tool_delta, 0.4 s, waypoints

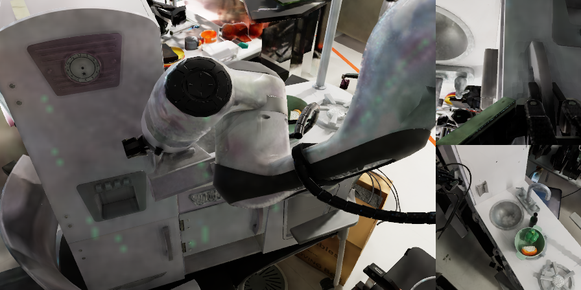R -118 494 549, -29 77 57, -89 0 -45, 14. Camera 737, 0 67 74, 100 0 0

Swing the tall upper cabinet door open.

R541524466519500522486
